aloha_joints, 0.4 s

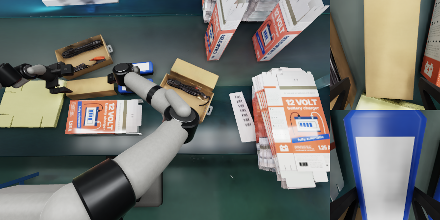R joints -51 36 -67 -94 -15 42 -67, 461 -129 59, -2 0 -100, 100 8 -2, 64. L joints -46 56 -56 -106 7 34 -53, 459 177 104, 9 -30 -95, -99 -13 -5, 88. Camera 130 -278 788, 26 0 -96, -1 -100 -1
[-0.798, 0.983, -0.979, -1.844, 0.118, 0.588, -0.932, 0.98, -0.886, 0.631, -1.171, -1.640, -0.269, 0.740, -1.166, 0.71]

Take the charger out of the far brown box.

[-0.800, 0.980, -0.981, -1.843, 0.109, 0.591, -0.926, 1.00, -0.855, 0.610, -1.171, -1.606, -0.288, 0.726, -1.136, 0.60]
